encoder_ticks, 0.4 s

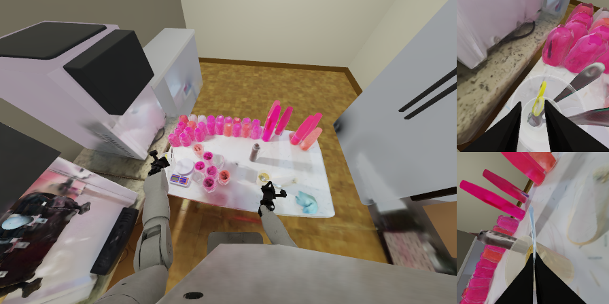R joints 18 -4 14 79 -69 34 -4, 460 -212 132, 90 -34 -29, -42 -44 -79, 2. L joints 8 11 22 -58 10 15 5, 623 544 145, 77 27 -57, 39 -92 9, 31. Torso joints -74. Base. Head 0 58. Camera 158 61 1002, 53 1 -85, 1 -100 0
2252,1999,2205,2947,1263,2438,2004,2,2141,2169,2296,1391,2160,2218,2100,31,-74,0,0,2048,2048,2710

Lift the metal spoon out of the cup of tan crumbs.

2257,1997,2206,2970,1273,2433,1974,0,2131,2169,2296,1354,2162,2234,2100,32,-74,0,0,2048,2048,2711
